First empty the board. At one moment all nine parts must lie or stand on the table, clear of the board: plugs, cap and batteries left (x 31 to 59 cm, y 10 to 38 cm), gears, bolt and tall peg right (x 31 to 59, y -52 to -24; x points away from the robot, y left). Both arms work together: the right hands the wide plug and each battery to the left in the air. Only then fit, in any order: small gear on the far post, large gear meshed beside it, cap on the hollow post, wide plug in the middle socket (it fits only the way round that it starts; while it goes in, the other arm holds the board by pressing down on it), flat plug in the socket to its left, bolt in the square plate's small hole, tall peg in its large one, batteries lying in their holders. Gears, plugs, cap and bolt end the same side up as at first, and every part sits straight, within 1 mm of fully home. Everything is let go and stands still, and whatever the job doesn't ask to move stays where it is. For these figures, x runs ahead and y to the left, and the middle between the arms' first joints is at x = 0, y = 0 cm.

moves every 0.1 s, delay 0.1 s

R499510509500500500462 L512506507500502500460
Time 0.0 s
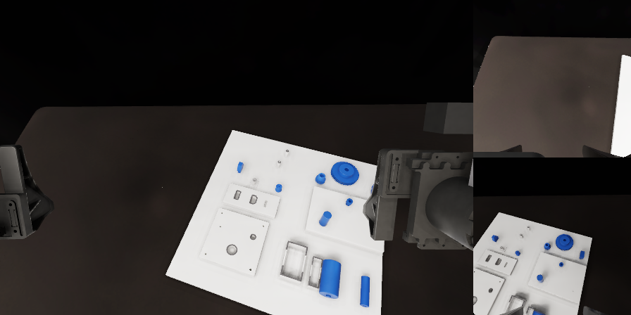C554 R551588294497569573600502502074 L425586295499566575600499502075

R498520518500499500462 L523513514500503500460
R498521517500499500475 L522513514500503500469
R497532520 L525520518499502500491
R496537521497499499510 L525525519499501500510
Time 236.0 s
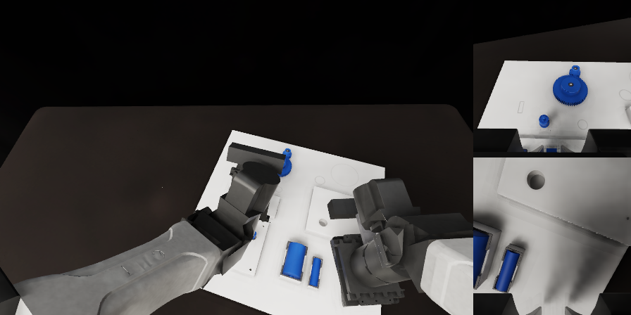C554 R549636274497599511600502507028 L508633327526551582595500470021

R502451502514497502500 L493423491500508500500
R507459495514495502500 L481432487498512501509
R511470495513495502500 L468451485497514502509
R516480495512495501500 L457475481494515505505
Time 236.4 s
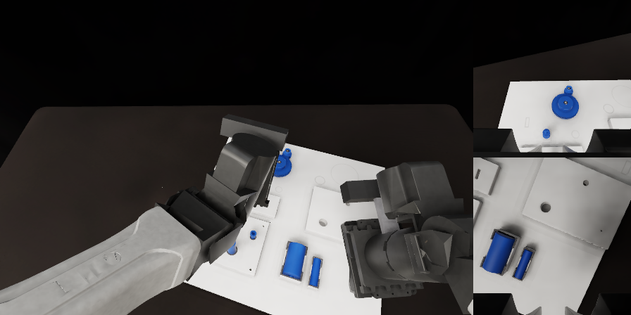C554 R549622277495596526599503510028 L506613327532548582593500464029

R520488492511495501500 L452498476490515508500
R521491492512494501500 L454510471488516509500
R523491495513493501500 L458511468488517508500
R517493498511493501500 L470506471490515506500
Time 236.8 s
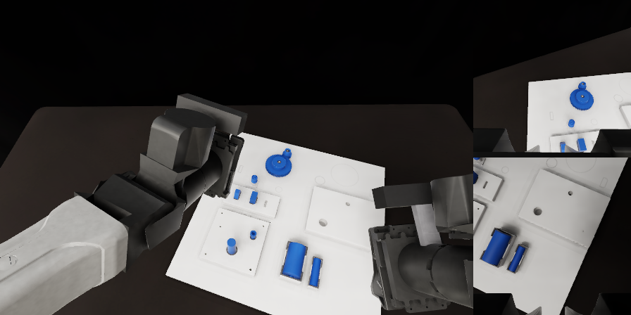C554 R555617275492593537599504512028 L490608325536553577590502456031

R517493499512493501500 L470500472492515505500
R518493499513492501500 L468497472492516504500
R522492497514492501500 L462498469491516504500
R517493498512493500500 L469499472492514504500
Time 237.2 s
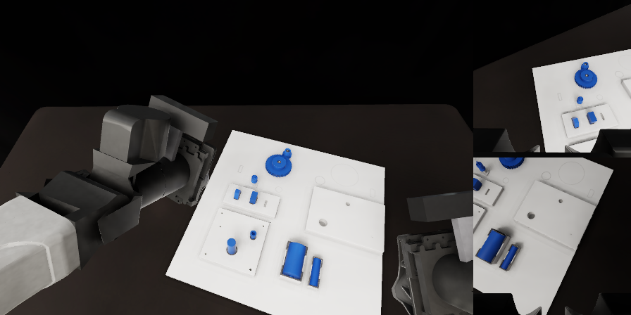C554 R560614274489588545599504516028 L481609322541559570585504448031

R515493499512492500500 L472501472492513503500
R514495499511492501500 L477503471491513503500
R515495498511493501500 L480504470491513502500
R514495498510494500500 L481502472492511502500
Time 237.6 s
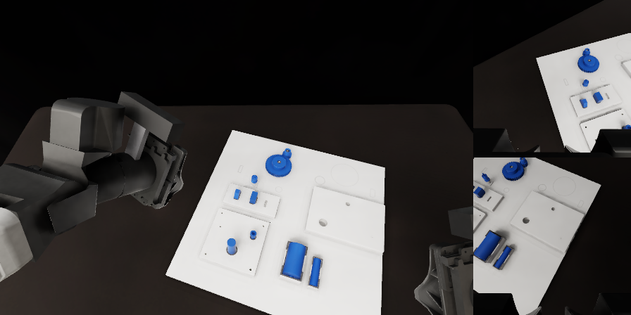C554 R568611273486582555598503520028 L470608319545564562579504439031

R508496499509493500500 L484500475493509501500
R504498500507494500500 L491498477494508500500
R504499500506495500500 L494498479495507500500
R505500499506496500500 L494496481496506500500
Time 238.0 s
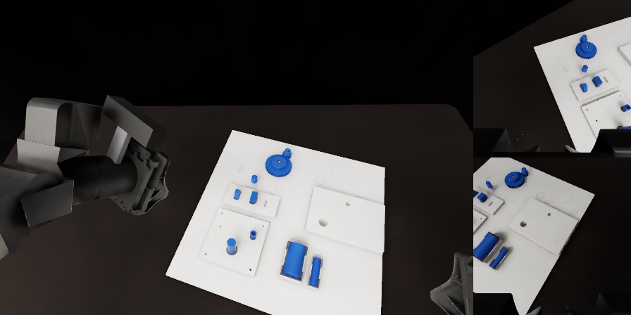C554 R571609273483578561597503524028 L464609315547568557576502435031

R507499498506497500500 L493494483497506499500
R507499498506497499500 L492492485498505499500
R507498498506497499500 L492491485498505499500
R505499498505497499500 L494492486498505499500
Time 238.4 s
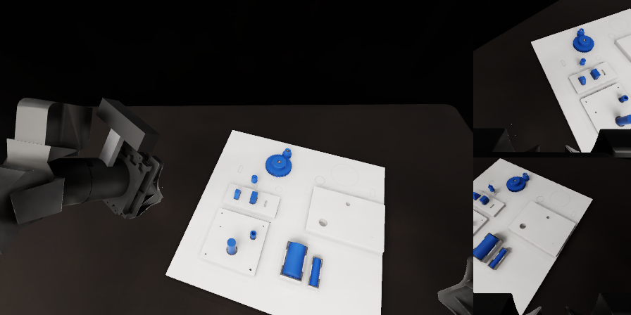C554 R573608272481575564597503526028 L462609314548569554574501432031

R503501499504498500500 L497492486498504499500
R501502499503498500500 L500491488498503499500
R500502499 L502490489499503498500
R501503499 L502490490499503498500
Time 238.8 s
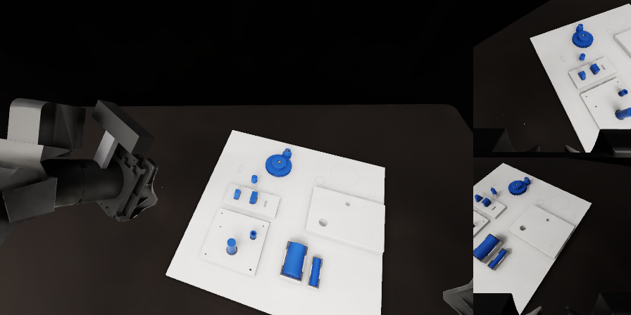C554 R574607272480573565596502527028 L460610313548570552572501431031

R501503498 L502489491500502498500
R501503499 L502489491
R501500500 L501490493
L501493496
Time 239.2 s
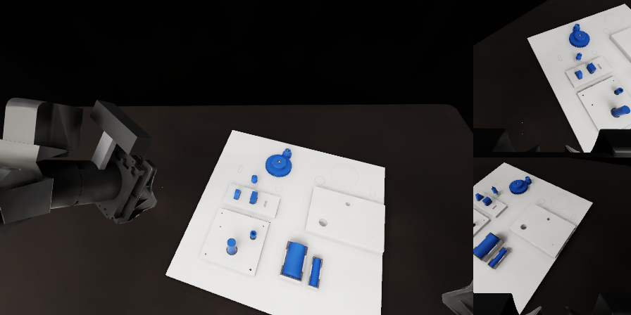C554 R574608272479572566596502528028 L460608311550570551571500430031

L500499498
L500502499
L499502500
hold
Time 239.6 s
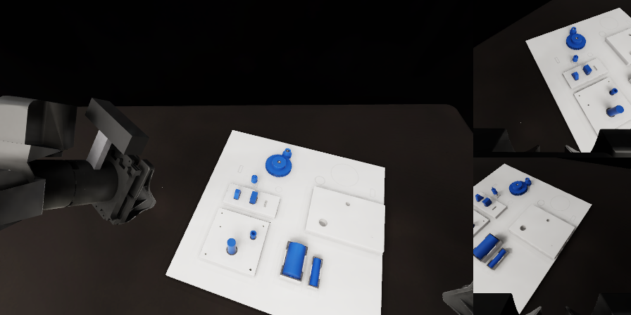C554 R574608272479572566596501528028 L461607310551569551571500430031

hold
hold
hold
hold
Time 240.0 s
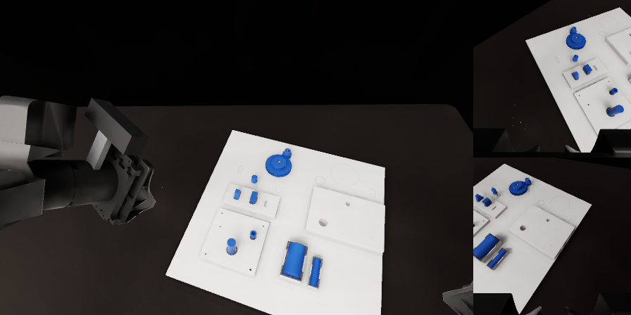C554 R574608272480572566596501528028 L461607310551570551571499430031

hold
hold
hold
hold
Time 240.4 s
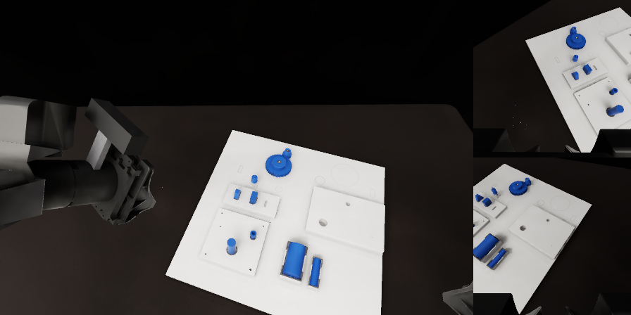C554 R574608272480572566596501528028 L461607310551570551571499430031

hold
hold
hold
hold
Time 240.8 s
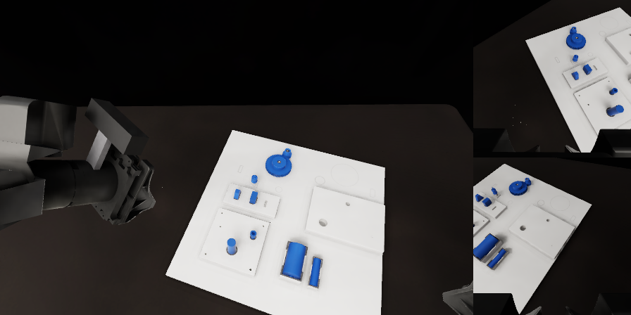C554 R574608272480572566596501528028 L461607310551570551571499430031

done
